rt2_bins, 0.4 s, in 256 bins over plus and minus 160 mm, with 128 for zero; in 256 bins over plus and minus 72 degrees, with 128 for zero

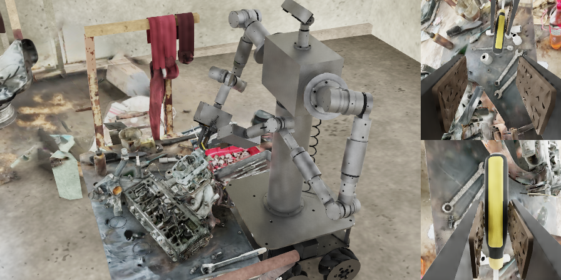R 331 -91 172, 54 33 -77, 83 -5 56, 19. L 301 25 237, 44 -67 -60, -84 -6 -54, 39. Camera 869 1469 1317, -29 -77 -56, -94 35 0

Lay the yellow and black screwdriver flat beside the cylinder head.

0 123 134 131 128 127 132 255 135 102 102 127 125 122 129
